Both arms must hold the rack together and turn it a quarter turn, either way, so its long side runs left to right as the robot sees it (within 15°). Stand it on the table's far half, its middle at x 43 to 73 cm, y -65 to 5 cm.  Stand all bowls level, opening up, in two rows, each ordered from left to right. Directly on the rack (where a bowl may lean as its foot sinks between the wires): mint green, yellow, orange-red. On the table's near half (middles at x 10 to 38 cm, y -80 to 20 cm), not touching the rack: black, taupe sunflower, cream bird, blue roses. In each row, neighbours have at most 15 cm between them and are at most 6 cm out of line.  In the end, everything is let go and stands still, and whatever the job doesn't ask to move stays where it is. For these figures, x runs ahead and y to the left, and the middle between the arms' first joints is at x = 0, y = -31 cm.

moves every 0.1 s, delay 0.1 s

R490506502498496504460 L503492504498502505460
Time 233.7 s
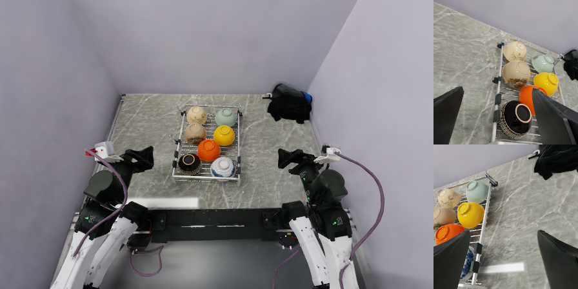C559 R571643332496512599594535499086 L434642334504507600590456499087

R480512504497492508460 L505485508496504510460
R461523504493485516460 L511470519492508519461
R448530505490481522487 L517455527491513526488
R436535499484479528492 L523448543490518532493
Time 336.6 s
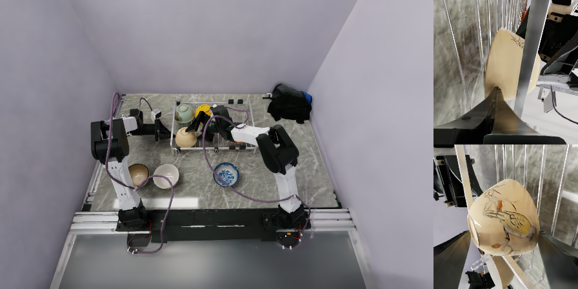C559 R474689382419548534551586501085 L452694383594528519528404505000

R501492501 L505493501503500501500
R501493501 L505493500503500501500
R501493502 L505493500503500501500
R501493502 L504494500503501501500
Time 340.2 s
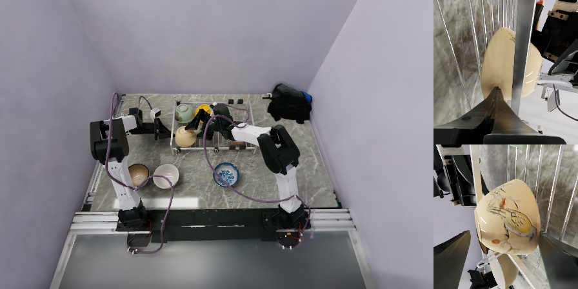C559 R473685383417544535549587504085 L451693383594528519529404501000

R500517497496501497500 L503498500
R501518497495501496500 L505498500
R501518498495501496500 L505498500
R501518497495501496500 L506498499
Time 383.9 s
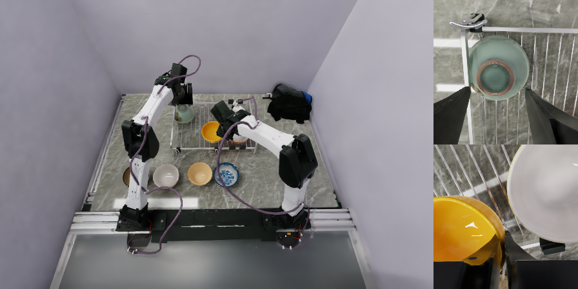C559 R513683375501585553591521464006 L460676419498582557600500503070

R509507503494502500494 L498506507
R507509504495502500494 L498507506
R504511504497501500494 L498509505
R501513504 L498510505
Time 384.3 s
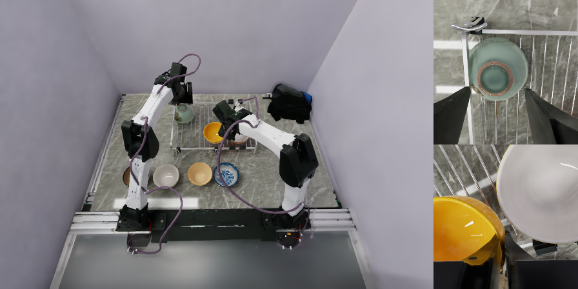C559 R515684375503586550590519462006 L460675419498582558600500503070

R501516504 L498510505
R500519504 L498510505
R500520505 L497512504
R499519506 L497513503
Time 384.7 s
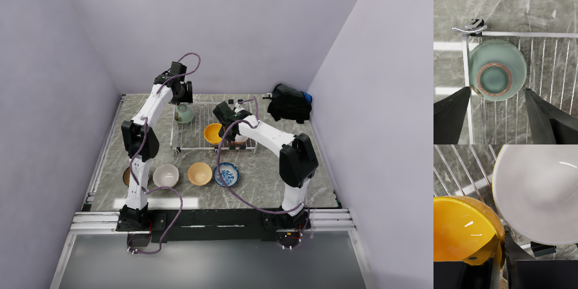C559 R515686374503587550590519462006 L460674420499581558600499503070

R499518506 L498511502
R499515506 L500506501
R499513506
R499512506 L501498500
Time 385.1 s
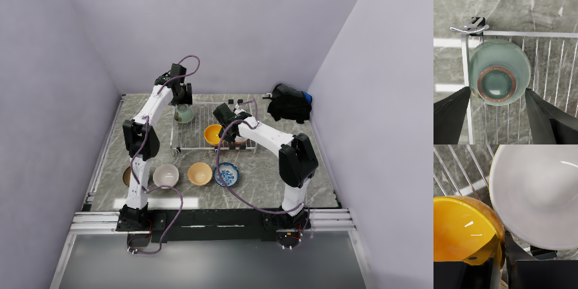C559 R515688374503586550590519462006 L460677420499582557600499503070

R499512506
R499512505
R500511505
R500500500500500500494 L500500500
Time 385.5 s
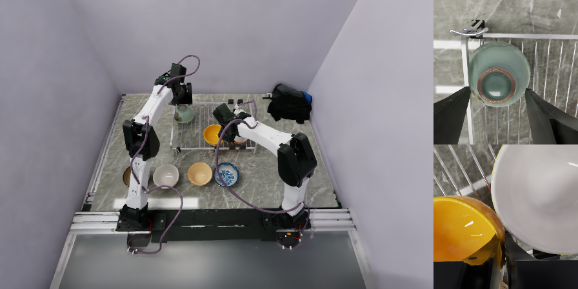C559 R515689375502586550590520462006 L460677421499582557600499503070

R500500500
hold
hold
R501500499500500500518 L500503500
R501500499500500500518 L499506500
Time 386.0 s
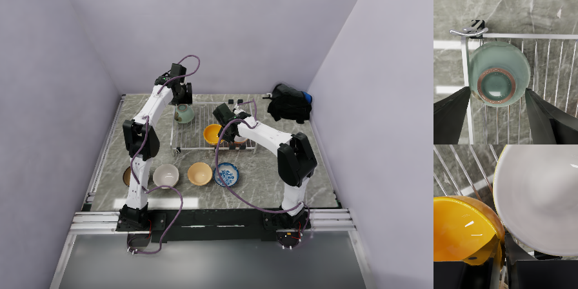C559 R514689375502586550590520462006 L460677421499582557600500503070

R501500499500500500517 L499508499
R503501497 L498511499
R504502497 L497513498
R504502497 L498506499
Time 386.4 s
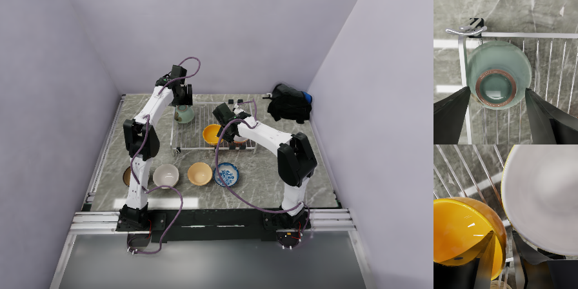C559 R514688376500586551590522462023 L460681420498583556600500502070

R503502497 L498502501
R503502497 L498499501503500499500
R503502497 L498500501
R503502497 L497500500
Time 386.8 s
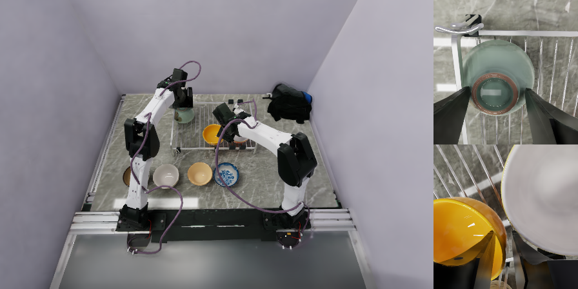C559 R514688376501586551590522462023 L460684421498583556600501502070

R500500500500500500500 L500500500500500500500
R500500500
hold
hold
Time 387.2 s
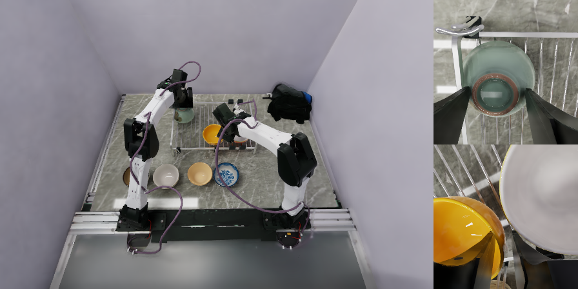C559 R514689376501586550590521462023 L460684421499582557600500502070

hold
R499498501
R499498501 L500502499
R499498501 L500503499
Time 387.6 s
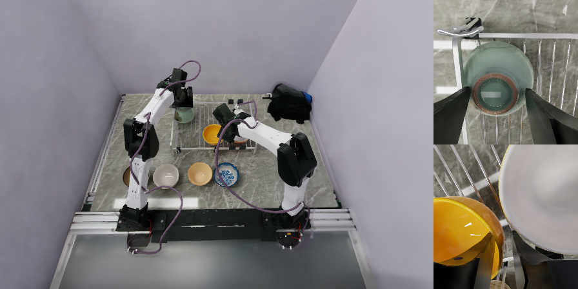C559 R514689376501586550590521462023 L460684421499582557600500502070

R499498501 L500503499
R499487500501500501530 L500501499500500500470
R500475498501500501530 L500500500501500500470
R499457500501501503523 L500501499500500500475
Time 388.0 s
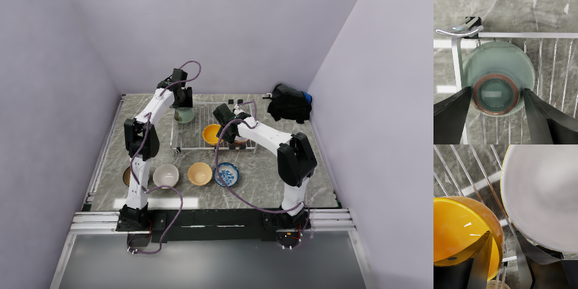C559 R514689375501587550590520462051 L460683422499582557600500502056

R496439503502502506500 L499505498499500500486
R485444522506506520500 L505499497499500500486
R479460535508510533500 L511493497499500500486
R477479544508511542500 L521479494501500500490
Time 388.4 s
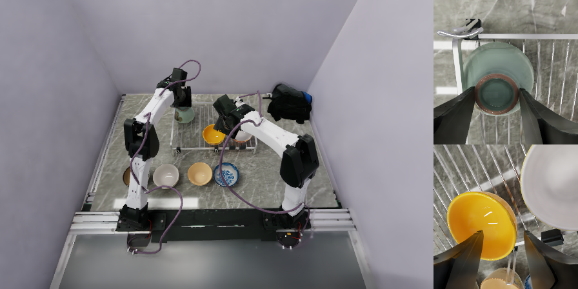C559 R513676378496585553587528461053 L460683422499582557600500502056

R472486553509510548500 L528465491
R471480553512507552500 L535448488506499491490
R470467554516504555500 L536433488510498483490
R478459548519500556500 L531435488509496471490
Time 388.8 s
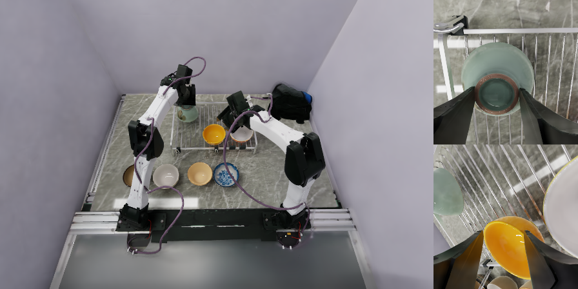C559 R511677392471574561561563452053 L469678419503583556600497499056

R485450541521497555500 L530431488509496461490
R494444529523493552500 L531427490509496453490
R500438518525490549500 L533425495511496449490
R506435503526486545500 L537426502512495447490
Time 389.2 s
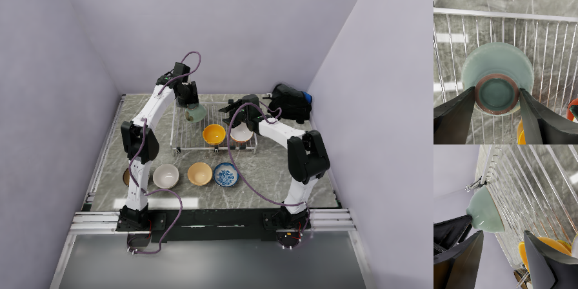C559 R514673402447547571525588460053 L475669413526580554594466505056

R511434490528483542500 L542429505513496446490
R515437475529480537500 L544429506513497445490
R518440463530478532500 L544426504514498445490
R515447455529477525500 L539422501515499446490
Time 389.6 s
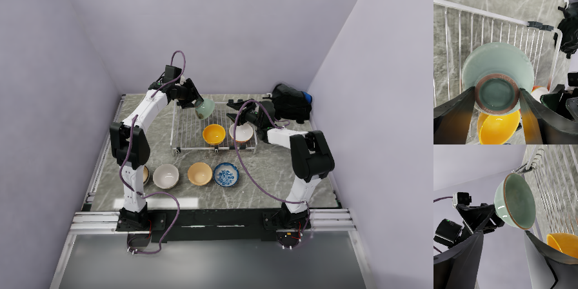C559 R521663399431512571495597478053 L484665412552564556571431513056

R512454452527477520500 L535416498517499447490
R497463465522481513500 L530413492518501449490
R484472480517485508500 L526411487519502450490
R482482490511489504500 L522411479519504452490
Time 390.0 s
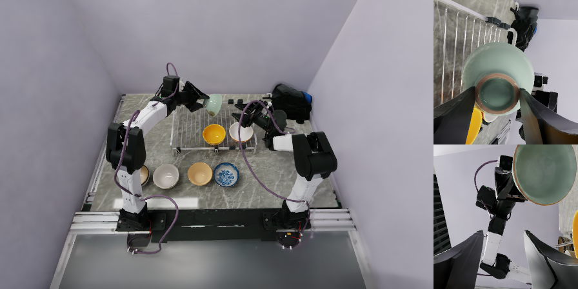C559 R524653390422488561481598494053 L492661411568540561538409517056

R486488495508492503500 L519412471518506454490
R489489496507493502500 L513414465518507458490
R492490497506495501500 L510415461518509462490
R492491498505495501500 L508419461518509468490
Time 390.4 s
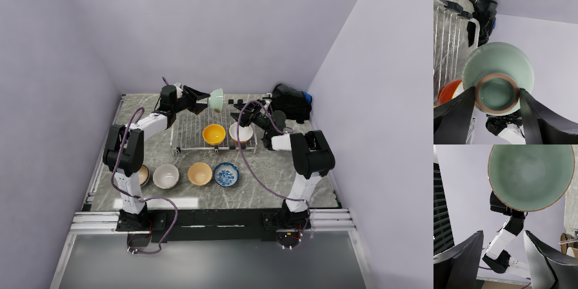C559 R522652389420486558480598496053 L494656406577515562506402517056

R492492498505495501500 L507424462518509473490
R493493498505496501500 L505432468517507480490
R495497497503497500500 L503440474516506485490
R497499498 L502446479514504489490
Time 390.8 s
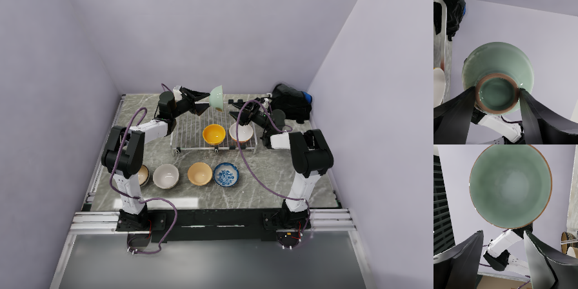C559 R521650389418483555479598499053 L495649402580500560491401513056

L502451481513503492490
L501456483512503493490
L501457483512502493490
L501460484512502494490
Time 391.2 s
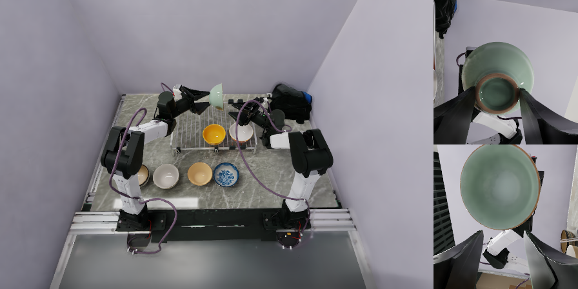C559 R520650389418483554479598500053 L496646401581497559488401511056

L501469488510501495490
L501482494507501497490
L500496500503500499490
L499506504
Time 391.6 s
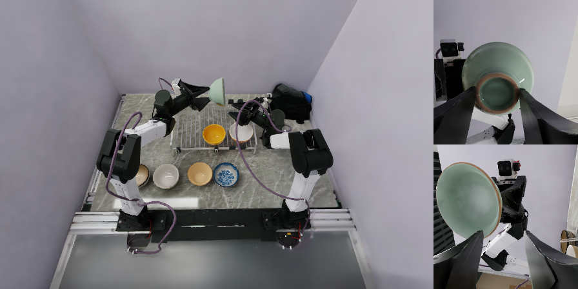C559 R520650389418482554479598500053 L496635396582486555483402501056

L499509505
L499509505
L499509505
L499509505
L499509505
L500508505
L500508504
L500505503
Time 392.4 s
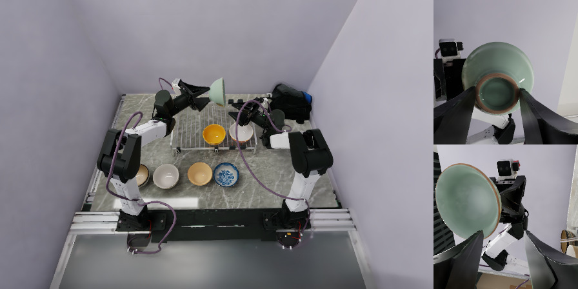C559 R520650389417483554479598499053 L496636396582486555483402501056

L499502502
hold
hold
hold
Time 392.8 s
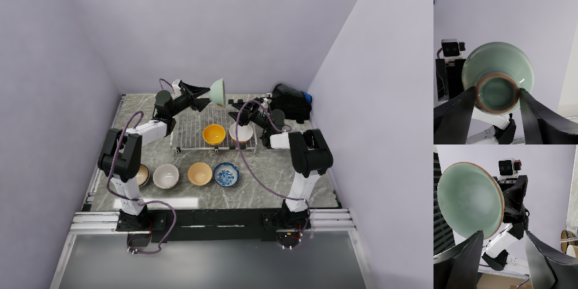C559 R520650389417483554479598499053 L496637397582487555483401502056

hold
hold
hold
R488494508500502502494
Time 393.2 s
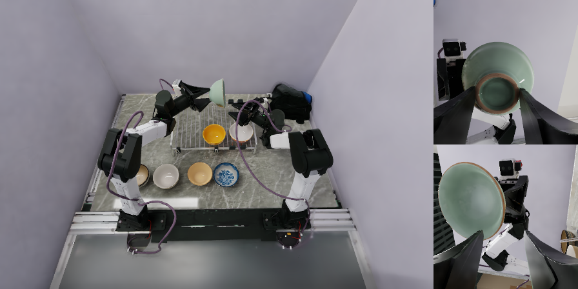C559 R520650389418483554479598499053 L496637397582487555483401502056

R475489516500504503494
R468488522500503503489
R468495525499503502489
R481508523496503500489
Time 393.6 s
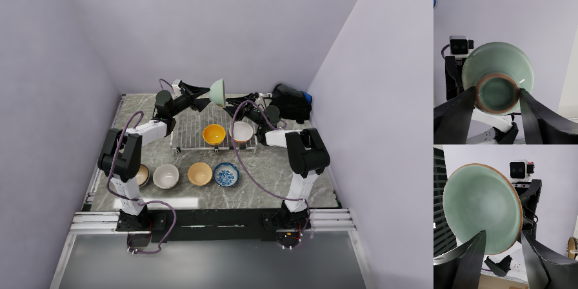C559 R511643392418478553476597503041 L496637397582487556483401502056

R490512518496504499489
R498511511497503499489
R501510507498502499489 L501499498
R503508506499502500489 L501499498
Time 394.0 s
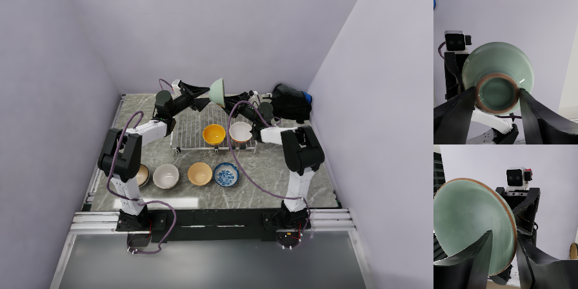C559 R508644395419480555476597500027 L496637397581487557483401502056

R504506506499502500489 L501499498
R503505505500502500489
R503503504501502500490 L501499498
R503502504501502501491
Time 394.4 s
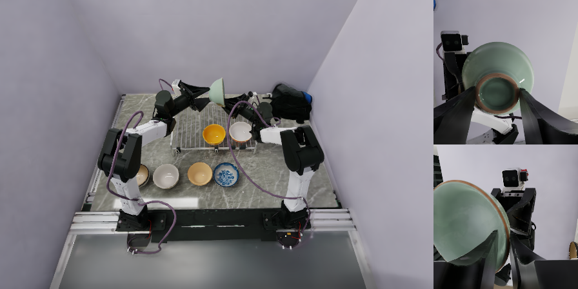C559 R508646396418482555477597498014 L496637397581487557483401502056

R504501504502502501493
R504500503502502501494
R504498503502502501495
R504498503502502501495
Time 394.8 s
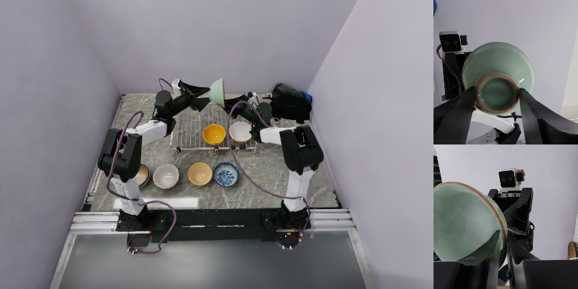C559 R508647396418482555477597498010 L496637397581487556484401499056

R504497503502502501504 L500499500497500498490
R504497503 L500499500497500498490
R504497502 L499499500497500498490
R503497502 L499499500497500498490
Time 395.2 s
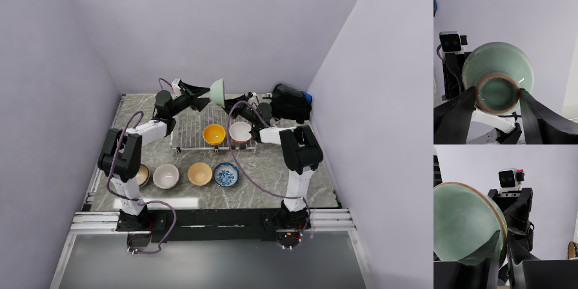C559 R508647396418482555477597498009 L496637397581487556485401499056

R503497502501502501490 L499499500497500498514
R503497502 L499499500497500498512
R503497502501502501492 L489502501499500500510
R499498497500499500494 L479505501504499504500
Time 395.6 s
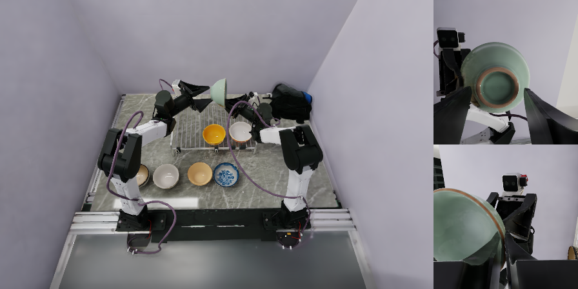C559 R510646398422480559476597501006 L496636397582486556480402505067

R496500498497497499494 L464513501505498511500
R496501502495496498494 L449520501505497516500
R483503515489499495494 L445528495503499524500
R469505527483502493494 L447536489502501530500
